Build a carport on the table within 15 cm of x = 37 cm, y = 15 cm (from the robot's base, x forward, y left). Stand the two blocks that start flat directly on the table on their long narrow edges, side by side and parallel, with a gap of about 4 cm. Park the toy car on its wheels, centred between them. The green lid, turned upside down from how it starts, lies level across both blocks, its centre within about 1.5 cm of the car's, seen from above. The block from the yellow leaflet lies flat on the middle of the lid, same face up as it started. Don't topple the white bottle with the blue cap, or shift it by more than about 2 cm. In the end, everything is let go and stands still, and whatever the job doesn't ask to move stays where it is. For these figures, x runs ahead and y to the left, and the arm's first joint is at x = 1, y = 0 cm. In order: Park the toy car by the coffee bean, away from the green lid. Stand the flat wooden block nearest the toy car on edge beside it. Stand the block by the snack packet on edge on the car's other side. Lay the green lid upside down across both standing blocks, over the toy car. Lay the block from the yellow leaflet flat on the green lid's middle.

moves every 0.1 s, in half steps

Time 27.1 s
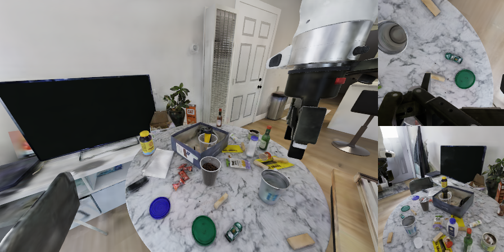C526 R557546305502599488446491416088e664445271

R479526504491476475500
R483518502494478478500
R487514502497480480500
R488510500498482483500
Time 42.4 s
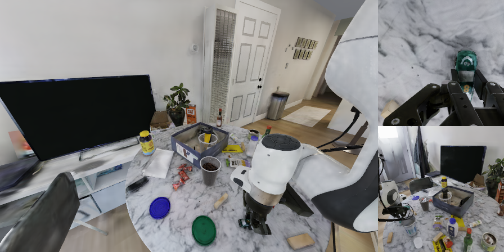C526 R551628306500600500499500400025e602464301

R488524505
R486520504
R485518506
R485518506
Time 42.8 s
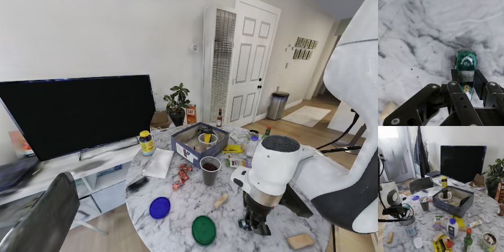C526 R551629306500600500498500400025e601465301

R486516504
R492514502
R496508503
R499502502
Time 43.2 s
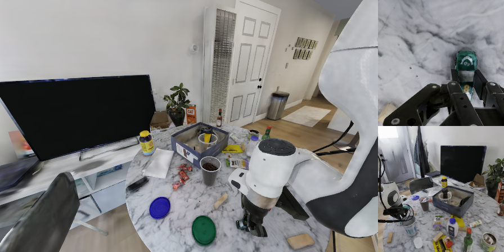C526 R549631307500600500497500400025e599466300

hold
R503498502
R503498502
R503498502
